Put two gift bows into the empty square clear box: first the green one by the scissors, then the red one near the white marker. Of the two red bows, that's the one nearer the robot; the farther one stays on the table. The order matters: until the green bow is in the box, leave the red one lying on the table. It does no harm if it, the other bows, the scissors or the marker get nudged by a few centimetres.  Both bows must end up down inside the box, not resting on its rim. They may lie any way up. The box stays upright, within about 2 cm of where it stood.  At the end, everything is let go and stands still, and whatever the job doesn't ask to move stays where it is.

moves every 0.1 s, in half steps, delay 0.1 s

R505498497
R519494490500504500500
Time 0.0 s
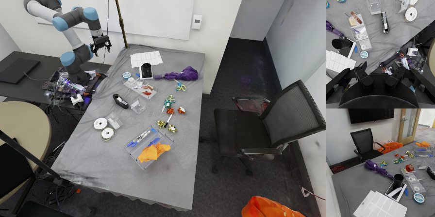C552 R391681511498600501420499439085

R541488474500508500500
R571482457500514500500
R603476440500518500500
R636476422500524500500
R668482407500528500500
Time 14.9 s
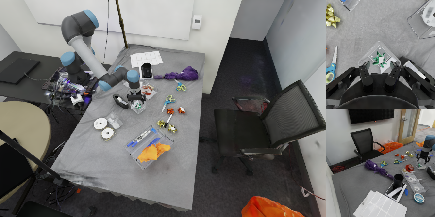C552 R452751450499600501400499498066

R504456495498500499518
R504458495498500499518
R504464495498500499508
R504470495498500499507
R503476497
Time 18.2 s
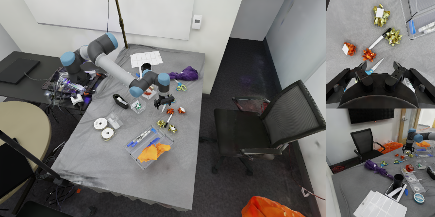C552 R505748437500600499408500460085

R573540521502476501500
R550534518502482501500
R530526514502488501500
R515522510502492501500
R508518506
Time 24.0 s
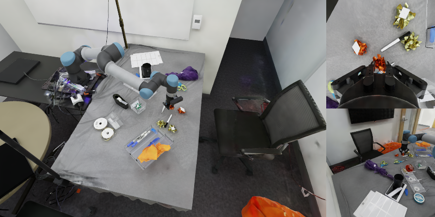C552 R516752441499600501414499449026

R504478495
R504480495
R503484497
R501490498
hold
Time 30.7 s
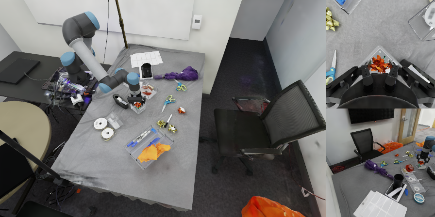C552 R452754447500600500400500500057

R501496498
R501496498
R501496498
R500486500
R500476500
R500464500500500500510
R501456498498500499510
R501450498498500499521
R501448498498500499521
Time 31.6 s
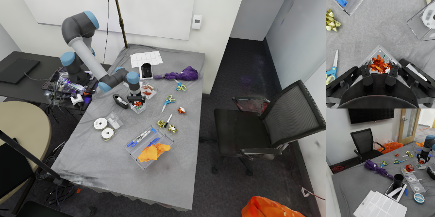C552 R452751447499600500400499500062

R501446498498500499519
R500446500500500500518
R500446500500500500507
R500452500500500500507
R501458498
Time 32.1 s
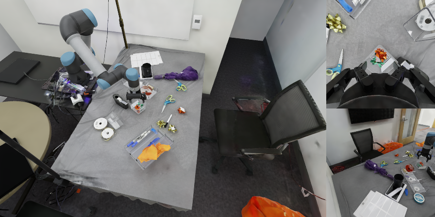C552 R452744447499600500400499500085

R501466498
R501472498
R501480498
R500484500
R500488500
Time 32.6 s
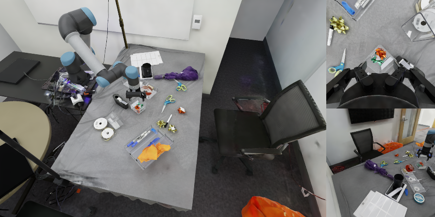C552 R452740447499600501400499500085

R500490500
R500492500
R500494500
R500494500
R500496500
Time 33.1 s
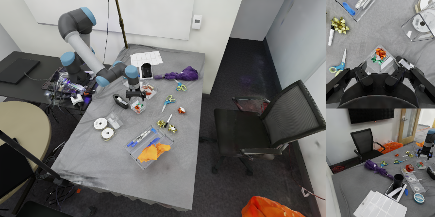C552 R452739447499600501400499500085

hold
hold
hold
hold
hold
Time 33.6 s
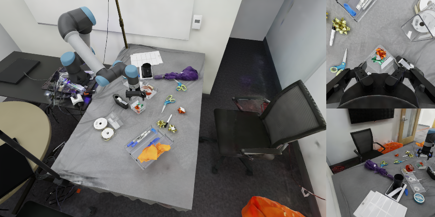C552 R452739447500600500400500500085

hold
hold
hold
hold
hold
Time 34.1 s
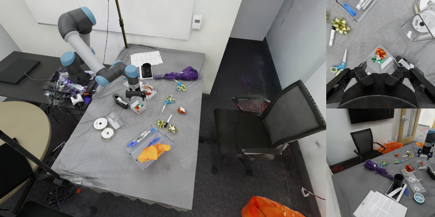C552 R452739447500600500400500500085

hold
hold
hold
hold
hold
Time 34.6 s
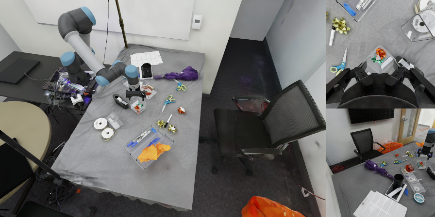C552 R452739447500600500400500500085

done
